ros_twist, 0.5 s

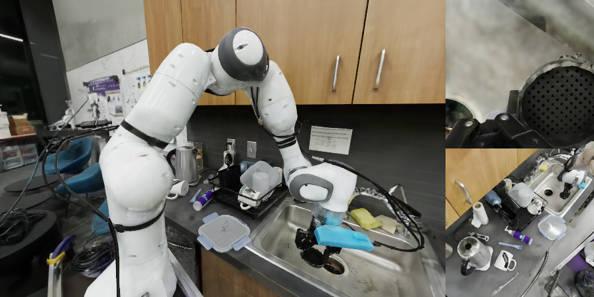R 463 -230 130, -3 11 -99, -68 73 10, 72. Camera -97 -399 638, 65 72 -24, 74 -67 -1

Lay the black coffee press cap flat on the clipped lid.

twist: {linear: {x: -0.032, y: 0.100, z: 0.049}, angular: {x: 0.04, y: 0.00, z: 0.19}}
gripper: {position: 0.032}
